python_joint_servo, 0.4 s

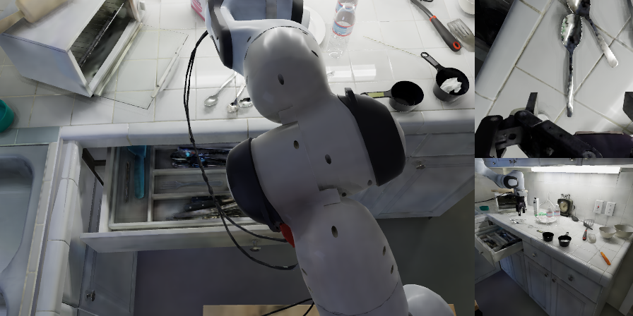R joints 40 36 -36 -91 22 119 56, 675 138 304, -1 -1 -100, 83 56 -1, 85. Camera -16 209 1165, 46 0 -89, -1 -100 -1
arm.servo_j([0.705, 0.632, -0.622, -1.581, 0.384, 2.084, 0.985])
arm.gripper.move(0.085)

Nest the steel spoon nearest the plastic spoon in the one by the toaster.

arm.servo_j([0.702, 0.640, -0.610, -1.612, 0.403, 2.127, 0.963])
arm.gripper.move(0.061)
